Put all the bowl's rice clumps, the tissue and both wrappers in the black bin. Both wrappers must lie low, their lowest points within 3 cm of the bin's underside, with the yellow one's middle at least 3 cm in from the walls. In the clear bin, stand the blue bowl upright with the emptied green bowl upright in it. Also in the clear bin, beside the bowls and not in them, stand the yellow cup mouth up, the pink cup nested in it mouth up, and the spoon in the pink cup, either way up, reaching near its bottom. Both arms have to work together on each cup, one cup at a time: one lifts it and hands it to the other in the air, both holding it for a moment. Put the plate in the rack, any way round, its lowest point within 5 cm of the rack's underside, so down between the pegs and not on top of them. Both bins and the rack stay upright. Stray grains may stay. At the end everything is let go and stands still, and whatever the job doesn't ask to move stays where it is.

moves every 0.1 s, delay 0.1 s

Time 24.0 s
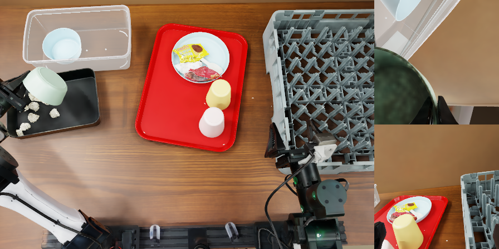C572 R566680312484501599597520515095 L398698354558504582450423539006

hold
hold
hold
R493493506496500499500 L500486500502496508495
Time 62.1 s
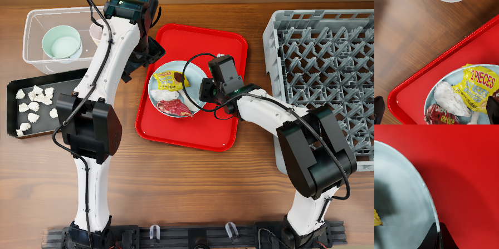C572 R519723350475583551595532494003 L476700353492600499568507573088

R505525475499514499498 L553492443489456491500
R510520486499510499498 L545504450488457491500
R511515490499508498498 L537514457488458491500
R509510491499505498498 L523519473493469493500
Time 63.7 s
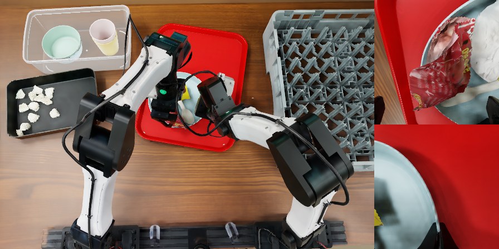C572 R520730344482583553593532482003 L494716331506597476519523596088

L501496501
L501496501
L501496501
L500496501
L500496501
L502508499501500499491
L504519497501499499491
L503527493500499500494
L501530488497499501500
L500521490497500502500
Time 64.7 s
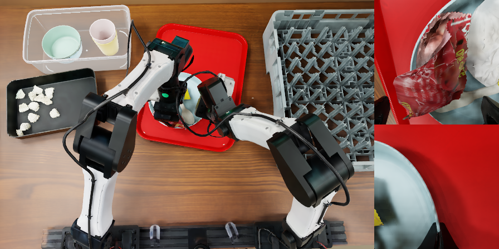C572 R520730344482583553593532482003 L496722331508597479519519596078

L498513492497500502500
L498510494
L497510494
L496510495
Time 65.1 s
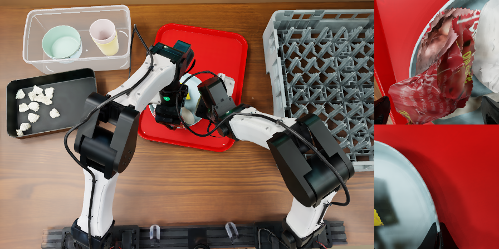C572 R520730344482583553593531482003 L496722331507597479519520596078

L496510495
L497508496
L498507497
L498506498
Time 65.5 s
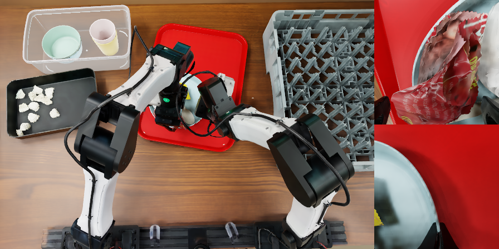C572 R520730344482583553593531482003 L496724330507597478519521596078

L499505499
L499504499
L499504499
L499504499
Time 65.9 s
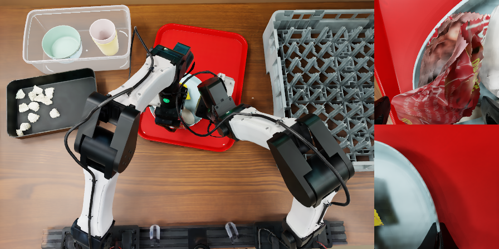C572 R520730344482583553593531482003 L496724329507597477519521596078

L500503499
hold
hold
hold
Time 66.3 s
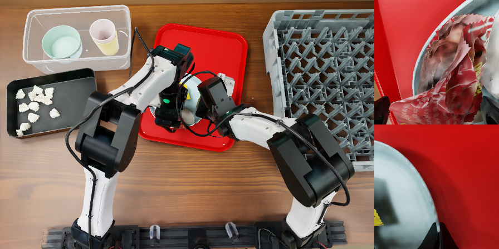C572 R520730344482583553593531482003 L496725329506597477519522596078

hold
L500500500500500500495
L500500500500500500495
L500500500500500500490
L500500500500500500490
L500500500500500500490
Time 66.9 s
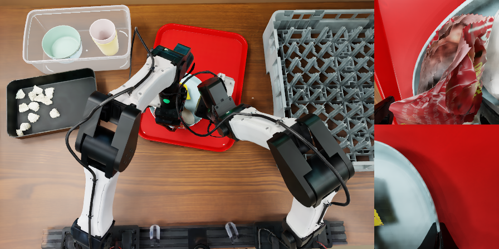C572 R520729344482583553593531482003 L496725329506597477519522596068

L500500500500500500490
L500500500500500500490
L500500499500500500490
L500500499500500500490
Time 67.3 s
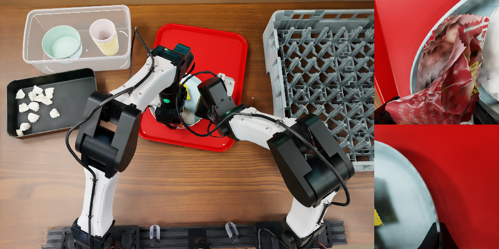C572 R520729344482583553593531482003 L496725330507597477519521596059

L499500499500500500490
L499500499499500500490
L499499499500500500495
L499499499500500500495
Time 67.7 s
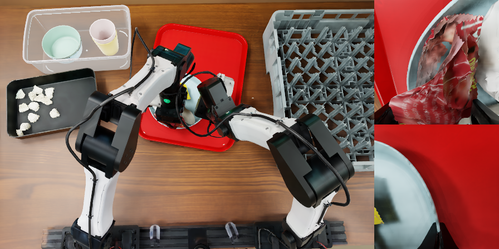C572 R520729344482583553593531482003 L496725330507597478519521596057

L499499499500500500495
L499499500500500500505
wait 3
L500473507504500498500
L501446513508500496500
L480432516509498496500
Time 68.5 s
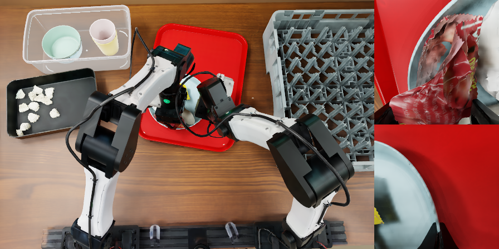C572 R519730344482583552594531483003 L495723328506596474519524595056

R501499502 L460425521511496496500
R501499501 L434443519509492497500
R501499501 L419465515506490499500
R501499501 L413478513505489500500
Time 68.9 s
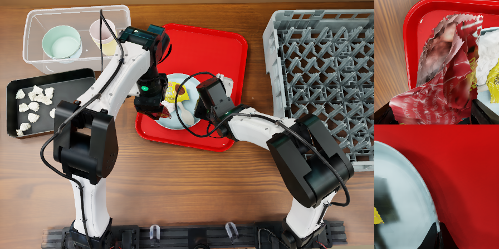C572 R519730344482583552594531483003 L478706332511597480508519598056

R501499501 L413482512505490501500
L414488516504491502500
L413494516503491502500
L414500519504492502500
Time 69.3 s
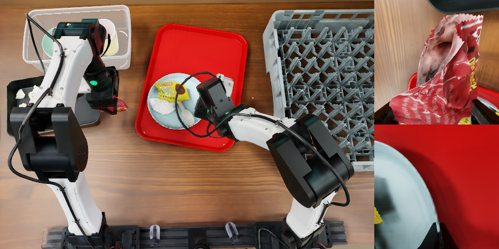C572 R519729344482583553593531483003 L448704334515597482490520597056

L414510517503492502500
L440534507499496502500
L464552500498500501500
L485555499498503501500
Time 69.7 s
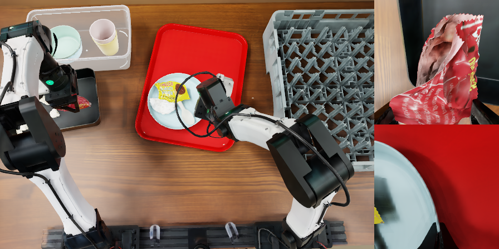C572 R520729344482583553593531483003 L426711336516597484479520596056

L496550496497503500500
L496528499
L496511501
L495502503
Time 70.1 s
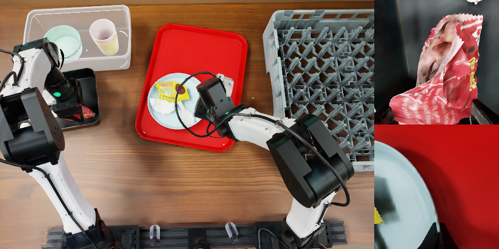C572 R520729344482583553593531483003 L426725335517597480480523595056

L495502504
L495502504
L495501504
L496501503
L496501502
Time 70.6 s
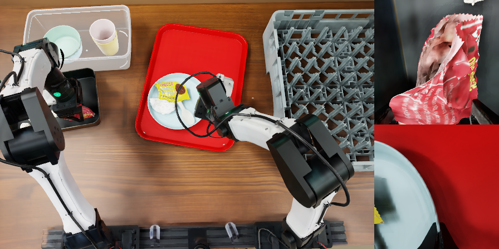C572 R520729344482583553593531483003 L425726335516597481481522596056

L497501502
L498500502
L498499502
L499499502
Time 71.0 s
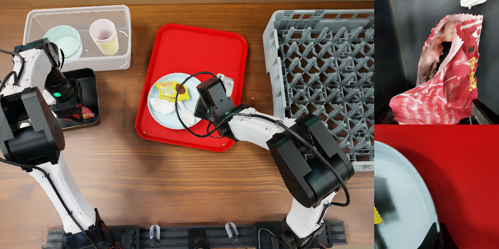C572 R520729344482583553593531483003 L425726335516597481482522596056

L499499502
L499499502
L499499502
L499499502
L499499502
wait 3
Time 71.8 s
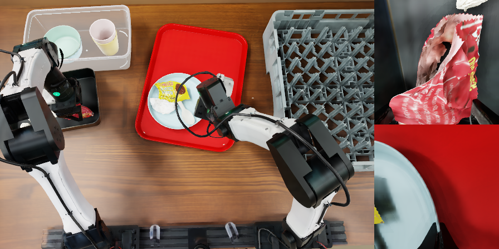C572 R520729344482583553593531483003 L425726336515597481482522596056

hold
L501500499500500500514
L500500500500500500514
L500500499500500500508
hold
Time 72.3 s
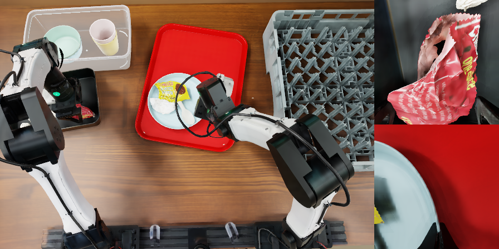C572 R520729344482583553593531483003 L425726336515597481482522596069

hold
hold
L499474506504500501500
L497448513508501503500
L510433516511503504500
